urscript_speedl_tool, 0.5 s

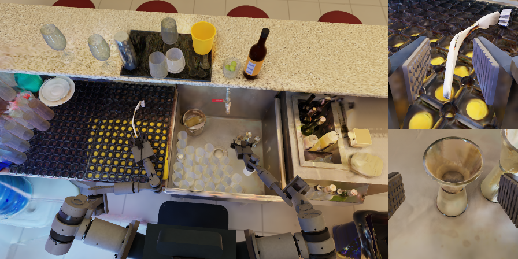R 322 1525 566, 0 66 75, 100 0 1, 74. L -307 1180 484, -42 29 86, 90 -1 44, 35. Camera 1602, 1 92 39, 100 -1 0

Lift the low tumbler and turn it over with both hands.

speedl(in_tool([0.000, -0.001, 0.000, 0.00, 0.00, 0.00]), a=5) # right
rq_move(0) # right
speedl(in_tool([0.000, 0.000, 0.000, 0.00, 0.00, 0.00]), a=5) # left
rq_move(142) # left
